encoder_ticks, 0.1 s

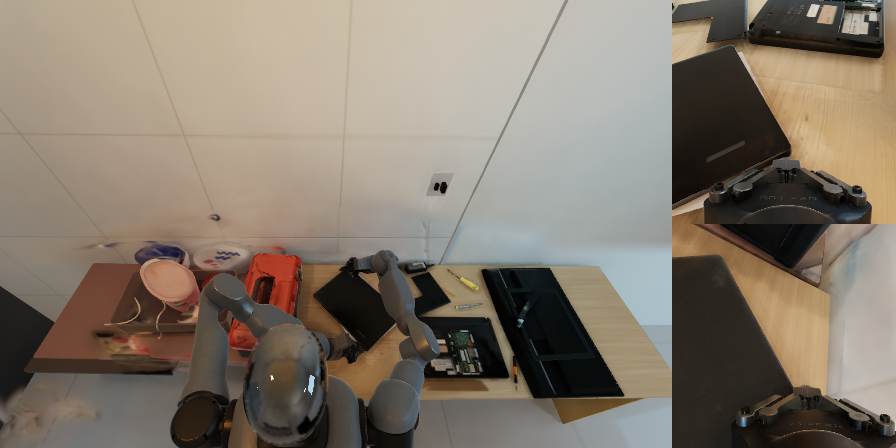R joints -10 65 -8 53 -19 12 -60, 694 -131 27, 36 56 -74, 87 8 49, 0. L joints 155 81 -85 -109 -91 12 -31, 320 -216 17, 24 -64 -73, -96 -26 -9, 0. Camera -126 -61 1269, 67 -3 -74, -2 -100 3
1929,2782,1959,2651,1833,2185,1365,0,3814,2967,1086,810,1014,2180,1695,0

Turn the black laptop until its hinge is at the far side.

1927,2783,1958,2653,1832,2188,1366,0,3814,2969,1085,814,1016,2180,1696,0
